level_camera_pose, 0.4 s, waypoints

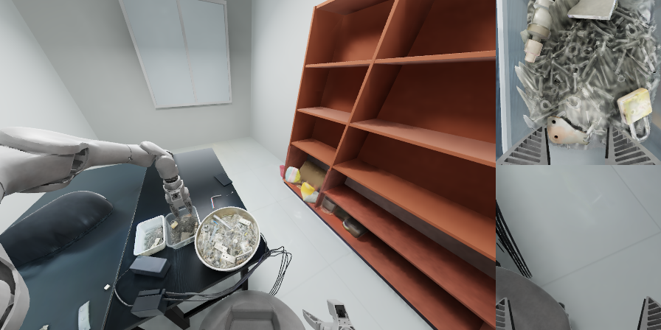R 307 852 151, 2 87 50, 100 -2 -1, 119. L -341 632 485, 0 100 -1, -87 0 -49, 55. Base. Camera 675, 0 54 84, 100 0 0
R577713288502587550600498499119 L415658371500600499413500451055 B500500500

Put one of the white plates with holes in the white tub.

L415657371499600499413499451057
